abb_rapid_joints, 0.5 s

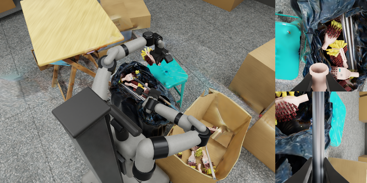R joints -75 21 -81 -126 35 61 19, 374 157 671, 66 50 -56, 63 3 78, 14. L joints -104 39 -84 -57 24 -1 -93, 498 245 786, -6 -8 -99, -99 16 5, 13. Camera -227 -322 1695, 42 43 -80, 72 -69 0
T_ROB_R: MoveAbsJ [-75.1,20.6,-80.7,-125.9,35.0,60.5,19.2], vmax, fine, tool0;
T_ROB_R: g_MoveTo 13.7;
T_ROB_L: MoveAbsJ [-103.9,38.5,-84.1,-57.1,24.4,-1.0,-92.6], vmax, fine, tool0;
T_ROB_L: g_MoveTo 12.8;

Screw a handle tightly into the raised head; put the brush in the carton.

T_ROB_R: MoveAbsJ [-67.3,30.6,-84.3,-134.4,3.7,67.6,19.4], vmax, fine, tool0;
T_ROB_R: g_MoveTo 0.0;
T_ROB_L: g_MoveTo 0.0;
